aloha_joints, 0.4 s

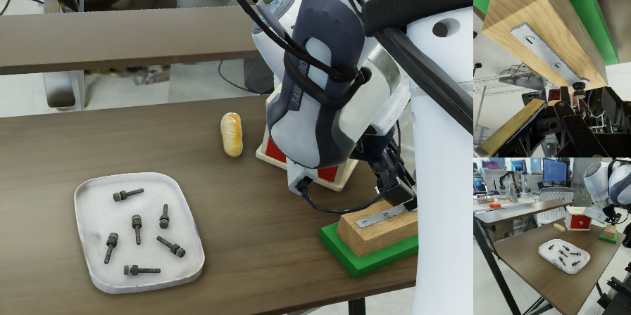R joints 12 38 -24 -114 -48 138 132, 554 -236 77, -10 -68 -73, 99 -16 1, 40. Camera -97 213 690, 74 -22 -63, -17 -98 15
[0.202, 0.671, -0.412, -1.985, -0.845, 2.413, 2.306, 0.45]

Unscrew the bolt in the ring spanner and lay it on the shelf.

[0.015, 0.574, -0.295, -1.980, -0.552, 2.419, 2.101, 0.45]
